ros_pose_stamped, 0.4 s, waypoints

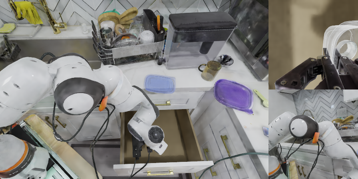R 446 -347 -355, 16 15 -98, 76 62 22, 12. Camera 163 -448 569, 49 36 -79, 59 -81 0
pose: {position: {x: 0.4465, y: -0.3470, z: -0.3552}, orientation: {x: 0.425, y: 0.898, z: 0.101, w: 0.042}}
gripper: {position: 0.0125}

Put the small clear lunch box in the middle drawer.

pose: {position: {x: 0.4495, y: -0.3496, z: -0.4156}, orientation: {x: 0.430, y: 0.894, z: 0.111, w: 0.055}}
gripper: {position: 0.0005}
